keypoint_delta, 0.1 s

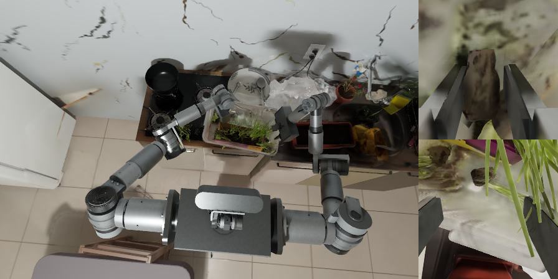R 348 1145 438, -19 98 -3, -16 0 99, 48. L 73 1230 575, 8 100 3, 39 0 -92, 21. Camera 1308, 0 94 33, 100 0 0

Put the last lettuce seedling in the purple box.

R500500500499500504501500495 L500497500498499504502499496
